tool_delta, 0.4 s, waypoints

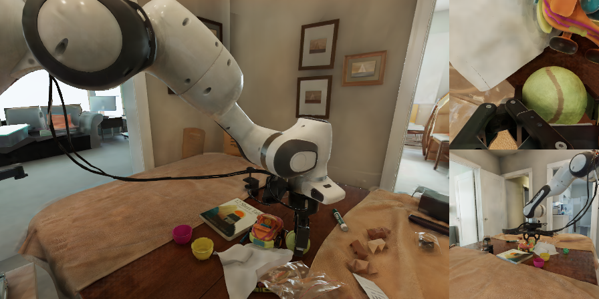R 199 417 504, -3 100 -1, 26 2 96, 64. Camera 443, 0 27 96, 100 0 0

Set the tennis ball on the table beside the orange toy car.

R495503505498497500461
